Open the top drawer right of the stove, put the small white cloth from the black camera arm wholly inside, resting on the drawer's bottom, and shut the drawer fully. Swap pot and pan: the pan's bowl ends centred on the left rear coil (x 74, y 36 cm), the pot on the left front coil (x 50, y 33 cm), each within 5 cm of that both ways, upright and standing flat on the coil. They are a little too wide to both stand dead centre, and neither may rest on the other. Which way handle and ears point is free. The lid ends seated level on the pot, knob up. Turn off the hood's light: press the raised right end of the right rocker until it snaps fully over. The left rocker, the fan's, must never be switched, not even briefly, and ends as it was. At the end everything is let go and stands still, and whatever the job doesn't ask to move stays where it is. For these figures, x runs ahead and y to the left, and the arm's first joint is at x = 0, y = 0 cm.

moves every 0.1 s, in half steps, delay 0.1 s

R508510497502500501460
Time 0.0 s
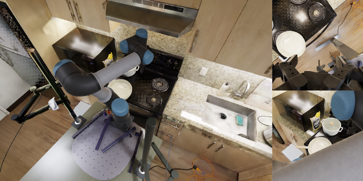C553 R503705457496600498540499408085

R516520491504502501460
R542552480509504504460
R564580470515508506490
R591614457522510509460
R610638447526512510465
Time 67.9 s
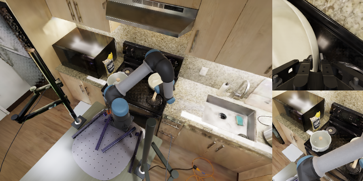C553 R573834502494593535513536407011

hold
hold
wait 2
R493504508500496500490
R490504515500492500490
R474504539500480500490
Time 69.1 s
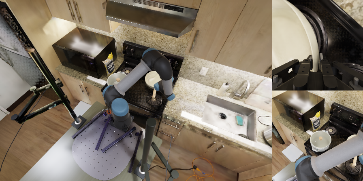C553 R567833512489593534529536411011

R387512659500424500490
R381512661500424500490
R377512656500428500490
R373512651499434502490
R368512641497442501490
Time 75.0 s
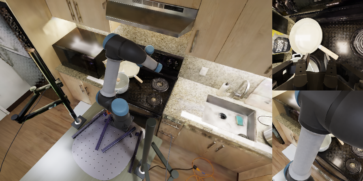C553 R511757536481587546586537464034

R522290401546512471466
R522290401547512469490
R523290404548514467479
R523290404548516465493
R525288406547516463500
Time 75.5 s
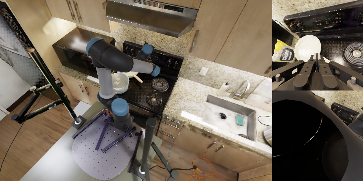C553 R515726522497575566588533467001

R526288407548518461500
R529286411549518459500
R532284414549520459499
R536282420549520459499
R539282425547520458499
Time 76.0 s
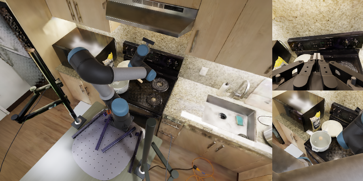C553 R519695508516555582591524466001

R548282435545518458499
R555280444544516460499
R571282464542512461499
R583284481539506462499
R601298510535500467499
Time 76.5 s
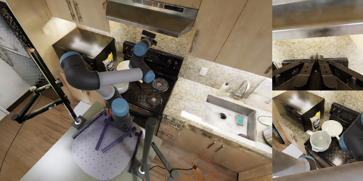C553 R527663500533530589591513462001

R618312534532492470499
R634338562528486473499
R647360585527480476499
R647390596522476478499
R641414600518476481499
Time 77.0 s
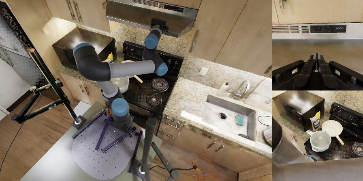C553 R545637506532510594594505467001

R615440585514480486499
R589458568511484489499
R558472545507488492499
R533482526504492495499
R516488515
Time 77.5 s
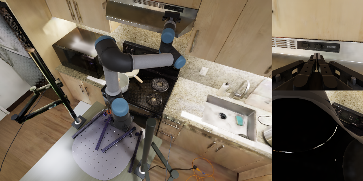C553 R562628517523501597597501477001

R506492507
R503494503
R502494501
R500494500
R500496500
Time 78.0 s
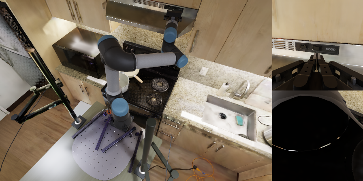C553 R563627519522501598598500478001

hold
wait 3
R504500512
R507498526
R512496550
R516494569
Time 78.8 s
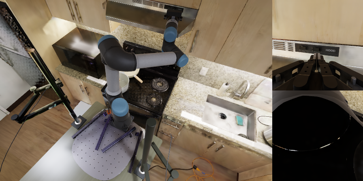C553 R564627520522500598598500478001

R516494569
R514496562
R509498547
R506498533
R503500520
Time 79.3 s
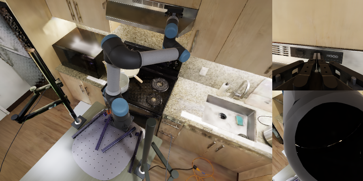C553 R566626528522500598598500478001

R501500513
R501500509
R500502506
R500502504
R499502504
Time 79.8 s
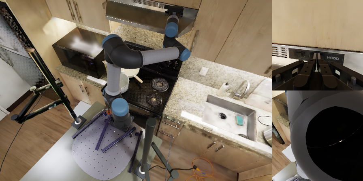C553 R567626530522500598598500478001

R499502504
R497500503
hold
hold
hold
hold
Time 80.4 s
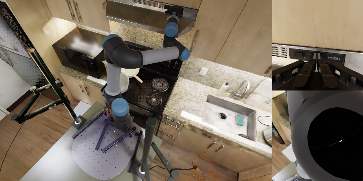C553 R566626531522500598598500478001

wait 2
R498500484
R495500470
R487500436500502500540
R480500406500500500540
R477500402500500500540
R477500407500500500540
R484500433501500498540
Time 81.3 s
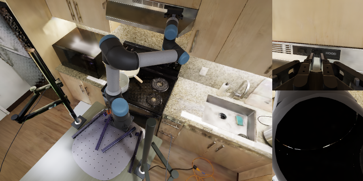C553 R565626522522501598598500478022

R487500456501500498540
R493500475501500498540
R494500487500500500540
R497500492500500500532
R498500495500500500518
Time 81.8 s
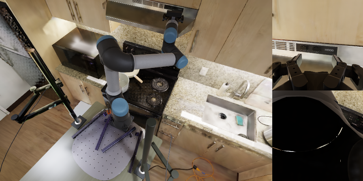C553 R563626516522500598598500478073

R499500497500500500506
hold
hold
hold
hold
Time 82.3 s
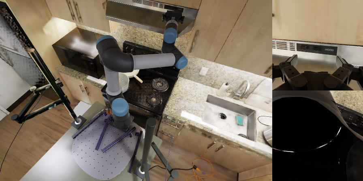C553 R563626515522500598598500478085

hold
hold
hold
hold
hold
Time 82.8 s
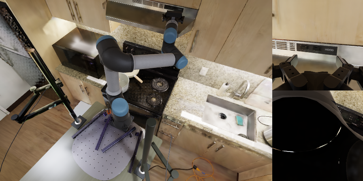C553 R563626515522500598598500478085

hold
hold
hold
hold
hold
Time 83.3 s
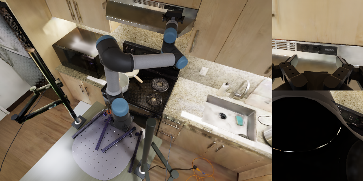C553 R563626515522500598598500478085

done
